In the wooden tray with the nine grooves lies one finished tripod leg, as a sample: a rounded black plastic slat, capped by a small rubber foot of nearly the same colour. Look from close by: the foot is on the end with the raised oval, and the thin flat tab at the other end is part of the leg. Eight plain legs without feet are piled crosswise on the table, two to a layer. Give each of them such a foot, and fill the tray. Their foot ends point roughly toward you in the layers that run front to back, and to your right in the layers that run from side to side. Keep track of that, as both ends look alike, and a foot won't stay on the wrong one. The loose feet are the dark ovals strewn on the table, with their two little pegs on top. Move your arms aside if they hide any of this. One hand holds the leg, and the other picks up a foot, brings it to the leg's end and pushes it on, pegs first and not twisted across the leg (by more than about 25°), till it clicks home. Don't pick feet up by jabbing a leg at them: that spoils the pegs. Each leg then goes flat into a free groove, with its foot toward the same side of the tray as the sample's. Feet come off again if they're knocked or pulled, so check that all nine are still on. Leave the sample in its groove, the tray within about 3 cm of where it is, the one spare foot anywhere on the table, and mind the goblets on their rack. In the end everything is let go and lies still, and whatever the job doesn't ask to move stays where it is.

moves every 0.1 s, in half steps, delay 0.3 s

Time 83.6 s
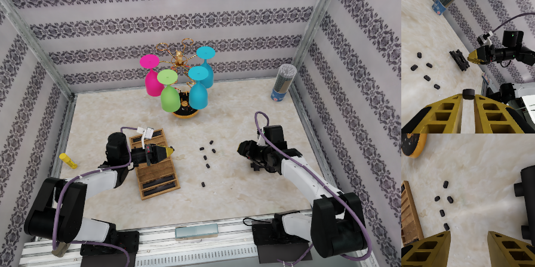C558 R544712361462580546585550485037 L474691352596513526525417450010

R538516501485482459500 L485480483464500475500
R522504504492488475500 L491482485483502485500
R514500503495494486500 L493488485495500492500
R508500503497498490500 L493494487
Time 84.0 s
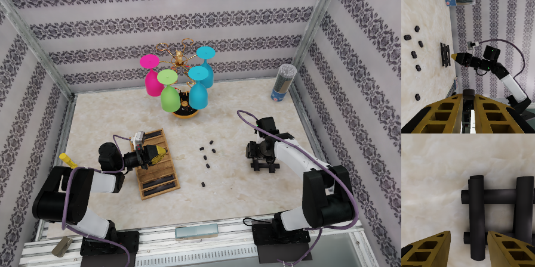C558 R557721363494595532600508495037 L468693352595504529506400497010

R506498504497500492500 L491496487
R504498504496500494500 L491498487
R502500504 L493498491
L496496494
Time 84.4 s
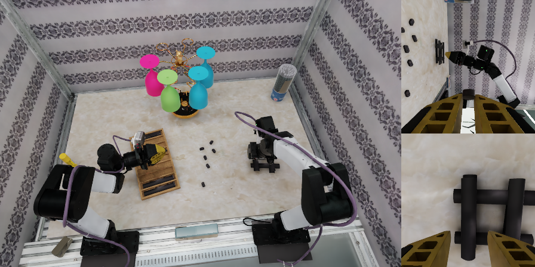C558 R558721362498595530600502499037 L468691352596502529501400503010

L498496496
hold
hold
hold
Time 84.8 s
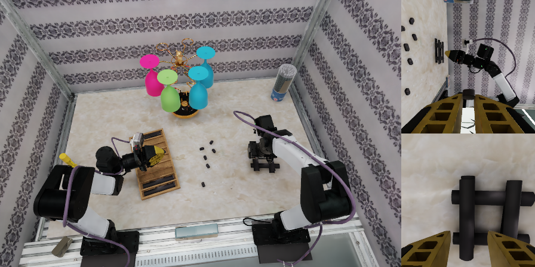C558 R559721363501596529600500499037 L467691350596501529500400502010

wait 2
R497504510504500502500
R494508520508500503500
R492522519506500502500
R492534519506500502500
R495542510
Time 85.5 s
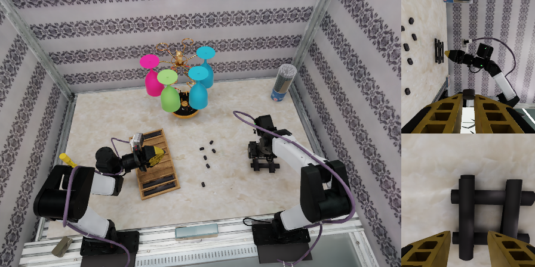C558 R559721363501596529600499499037 L467691350596501529500400502010

R498546500502502502500
R499542492
R499534492500500500500
R500522496
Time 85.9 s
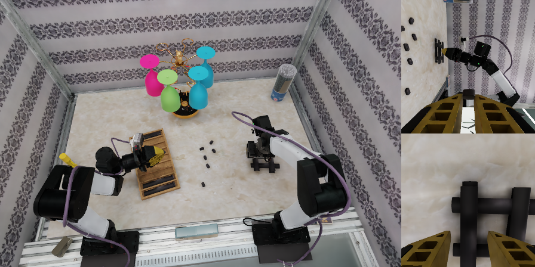C558 R558725365501596529600499500037 L467691350596501529500400502010

R500516496
R502514496
R502514494
R503514492
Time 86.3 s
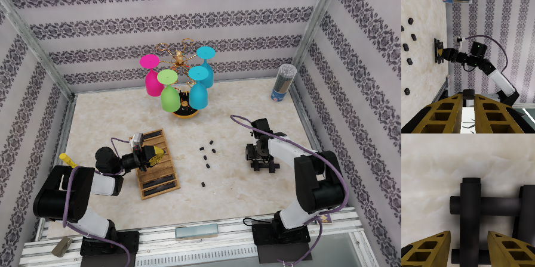C558 R558729364501596528600499500037 L467691350596501529500400502010

R503514492
R502512494
R500506498
hold
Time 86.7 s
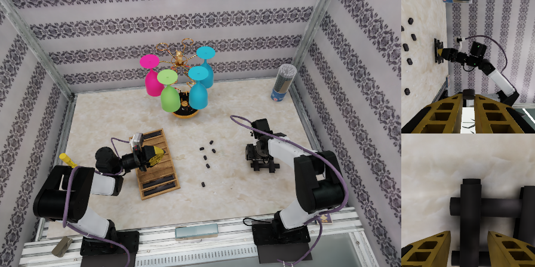C558 R558729364501596529600499500037 L467691350596501529500400502010

hold
hold
R500500498500502500462
R500500498500502500462
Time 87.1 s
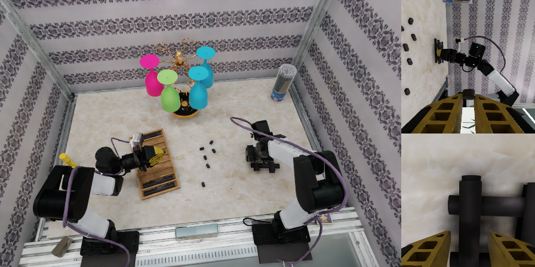C558 R558731364501596529600499500037 L467691350596501529500400502010

R500500498498502502482
R500498500500500502482
R500498500500500502482
hold
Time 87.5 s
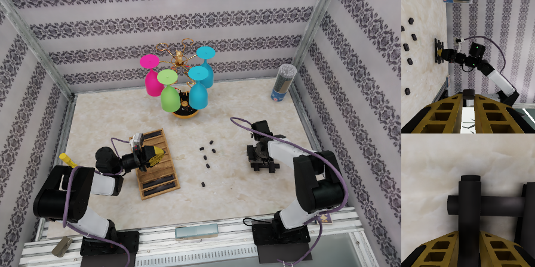C558 R558731364501596529600499500019 L467691350596501529500400502010

hold
R503494486492500499490 L517500507502500500500
R506488472486500497490 L533500513506498498500
R507464466482508495490 L580516506504508500500
R507440464481514490490 L620532503502516500500
R488418469483540491490 L654542502500524500500
R468402475487562489490 L664540505504524498500
R441398481495592488490 L656532510508520497500
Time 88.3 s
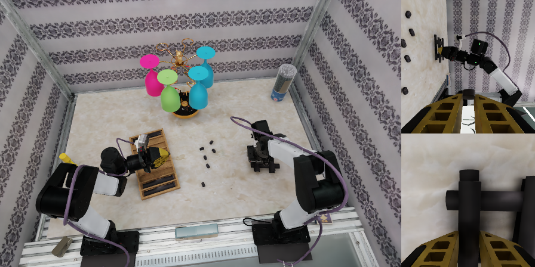C558 R559730362502597524600498498019 L474694348597502524501400503010

R429406478495618486490 L646526511508518497500
R423426482501630488490 L611512521510508495500
R425438484507634489490 L584504525508504495500
R451452484511612489490 L550504526504498496500
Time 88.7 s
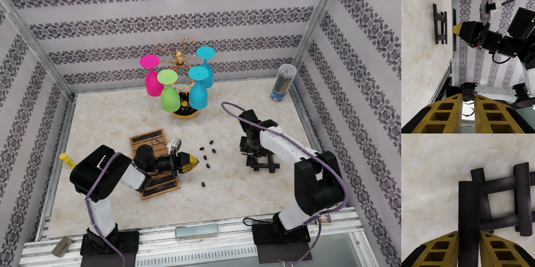C558 R548715363509597521596497472019 L500702345600504505504400506010

R471460488511590491490 L534508523
R503476484505560488490 L523510516
R519484485501536488490 L519512512
R525490486497520488490 L517510509
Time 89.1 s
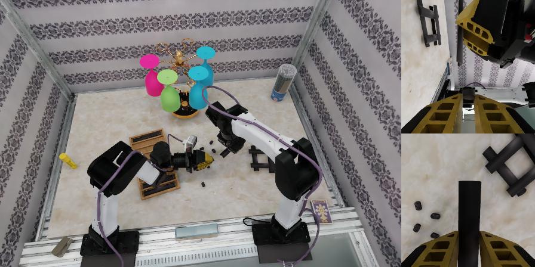C558 R530706364518597518568500427019 L512702347600502500502400502010

R523490488497510488490 L517510509
R519490489497504488490 L517510509
R519490491497502488490 L513510507
R515492493497500490490 L508504505
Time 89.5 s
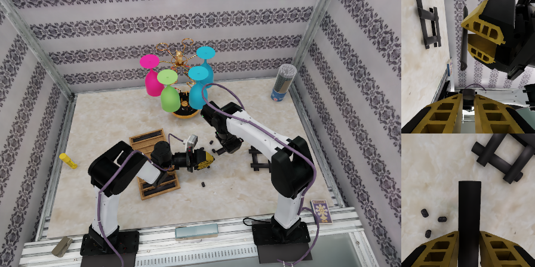C558 R530705364522596516552502415019 L512702348600502501502400502010

R510496495496500494490 L502500504
R506498494 L502496502
R502500496
hold
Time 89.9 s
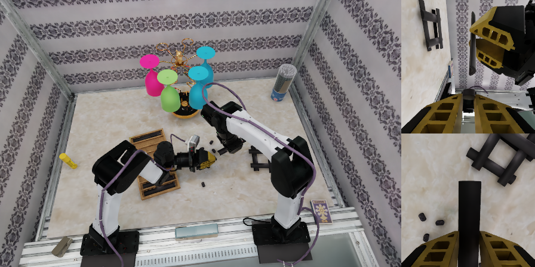C558 R532704363526595515550500414019 L514704349600502502502400502010

hold
hold
hold
R496500500
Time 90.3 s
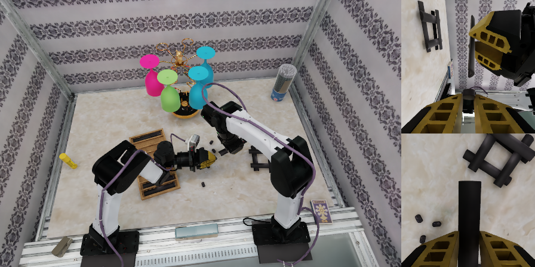C558 R532704362527595514551498414019 L514703349600502502502400502010

R494500500500498500490
R488500497500496500490
R485502493500494500490
R483502491500492500490
R483500489500492500490
R487502491
R489502493
R490502495
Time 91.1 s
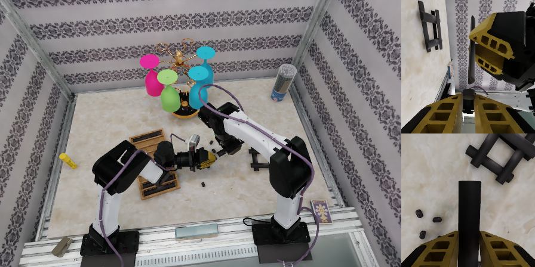C558 R530704362527595515553498415019 L514703349600502502502400502010

R492502495
R494502498
R494502498
R494502498
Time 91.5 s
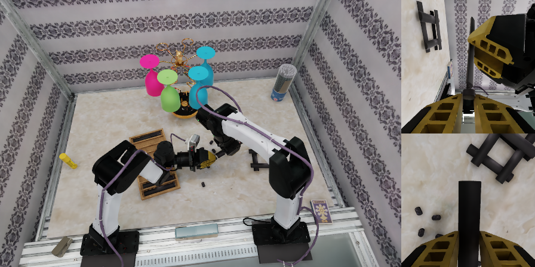C558 R529703361528595516555498416019 L514703349600502502502400501010

R494502498
R494502498
R494502498
R494502498
R494502498
R494502498
R494502498
R494502498
R458510475488494519490 L503492518504490498500
R421516454479490534490 L507482539506482496500
R389516431468486548490 L508472557509472493500
R363516411459482559490 L510462575511462491500
R365516411461484559490 L510462573511462491500
R366516413461484557490 L510464573511462491500
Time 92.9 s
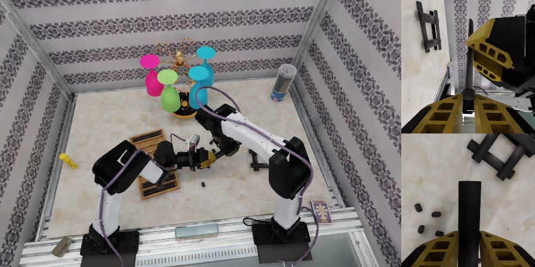C558 R528704360526595515555498417019 L515703349600501502501400501010

R368516413461484557490 L510464573511462491500
R368516413461484557490 L510462573511462491500
R412512443473490538490 L506476551506474494500
R456510472486494521490 L504488526504486498500
R471506484493496513490 L503494518502492498500
R488504495498498506490 L501498508502496500500
R486504495498498506490 L501498508
R487504493495498508490 L501498508
R487504493495498508490 L501498510
R487504493497498508490 L501498510
R487504493497498508490 L501498510
R487504493495498508490 L501498508
R487504493495498508490 L501498508
R487504493497498508490 L501498508
R487504493498498506490 L501498508
R487504493498498506490 L501498508
R486502495498498506490 L501496508
R486502495498498506490 L501494508
R487502493498498506490 L501494508
R487502493498498506490 L501494508
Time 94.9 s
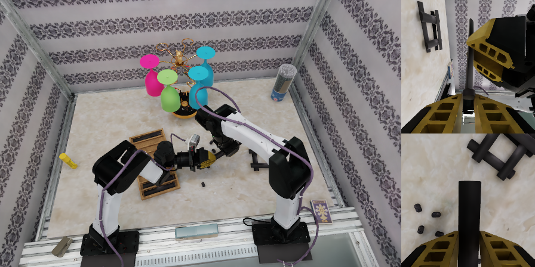C558 R528704360526595515555498417019 L515703349600502502502400502010

R489502493498498506490 L501494508
R486500495498498506490 L501494508
R487500493498498506490 L501494508502496498526
R489500493498498506490 L501494508502496498526
R494498498 L500494506502498498515
R521494512505502492490 L497504492
R529492514505504490490 L495504490
R527492514505502490490 L495504490
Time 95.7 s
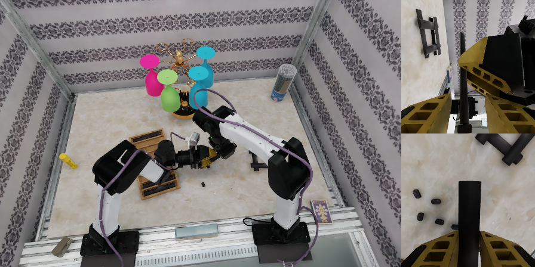C558 R523705357519598512557499418019 L515702351600501506501400500034

R529492514507502490490 L491504487
R529494514507502490490 L487502485500508500500
R529494508504498494490 L475506488498504502500
R532496504502496496490 L465510489496502502500
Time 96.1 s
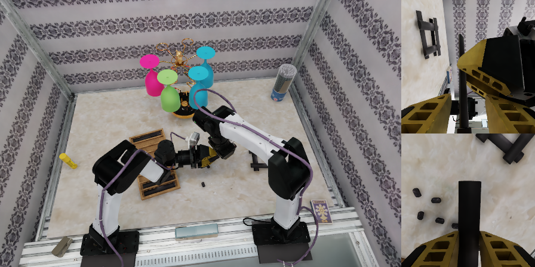C558 R523705358519598511557499418019 L515702351600501506501400500034

R508496499500472500490 L438514501499490508500
R478492496498450504490 L419510514505478512500
R431494491493414508490 L380500521524462524500
R393498484489386511490 L353488527539452535500
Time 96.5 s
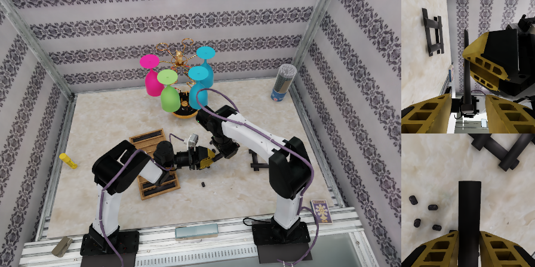C558 R526706358521597510557497418019 L513705351600503506503400503034

R365504477487364513490 L329486531552444550500
R353508482489356513490 L317496532555440563500
R353520484491352511490 L313506527552444576500
R353526484493350510490 L311514525545446586500
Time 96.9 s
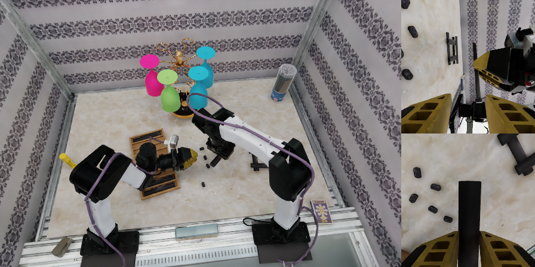C558 R518706356514598513584495446019 L494705354595513527515401495034

R353528482499348512490 L312512523537452595500
R351528480501346514490 L312518519528454601500
R353530478505346516490 L312512519518460606500
R351530478509346519490 L313492527515466610500
